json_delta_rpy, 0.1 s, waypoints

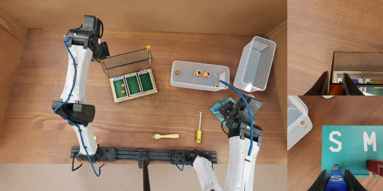R 246 -391 185, 35 -40 -85, -75 -66 1, 18. L 491 231 188, 25 8 -96, 29 -96 -1, 16. Camera 156 9 862, 20 0 -98, 4 -100 0

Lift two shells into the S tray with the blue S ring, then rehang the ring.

{"right": {"position": {"x": 4.9, "y": -7.4, "z": -6.7}, "rotation": {"roll": 0.1, "pitch": -0.4, "yaw": 0.3}, "grip": 0.03}, "left": {"position": {"x": -3.7, "y": -4.5, "z": -3.5}, "rotation": {"roll": -0.4, "pitch": 1.3, "yaw": -0.9}, "grip": 0.12}}
